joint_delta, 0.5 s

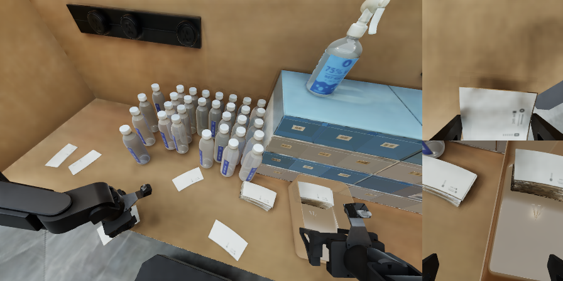R joints -27 61 13 -129 -62 -28 88, 489 -314 146, 56 14 -82, 25 -97 0, 94. L joints 95 -56 -114 136 93 42 -69, 393 221 43, -2 0 -100, -60 -80 1, 59. Torso joints 120. Base. Camera 363 -51 571, 61 15 -78, 27 -96 3

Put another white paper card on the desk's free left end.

R500500500500500500500501 L526362475485483431480494
